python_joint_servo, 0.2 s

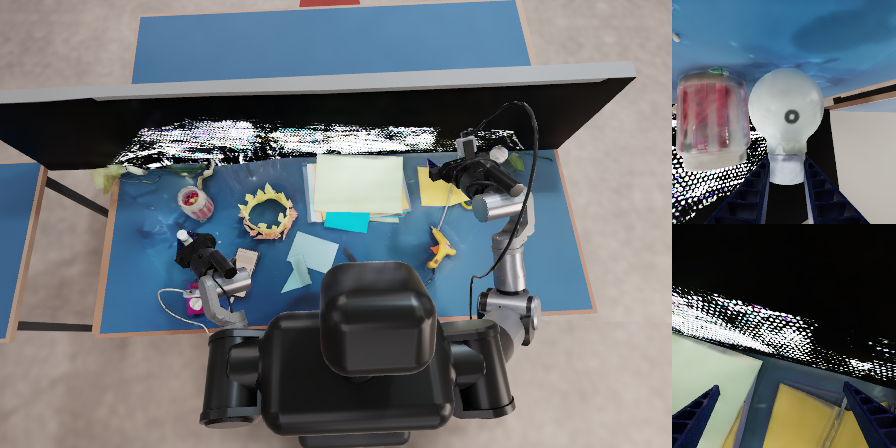R joints -23 -38 -10 -106 -47 67 -96, 542 -310 228, 80 23 -55, 27 -96 -1, 103. L joints 8 6 15 -117 -25 51 -125, 364 491 108, 59 61 -53, -67 74 10, 29. Camera 47 25 1209, 29 0 -96, -4 -100 -1
right.servo_j([-0.397, -0.665, -0.183, -1.843, -0.812, 1.162, -1.676])
right.gripper.move(0.103)
left.servo_j([0.148, 0.100, 0.256, -2.046, -0.438, 0.891, -2.187])
left.gripper.move(0.029)

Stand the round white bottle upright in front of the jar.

left.servo_j([0.183, 0.057, 0.249, -2.015, -0.531, 0.807, -2.359])
left.gripper.move(0.000)
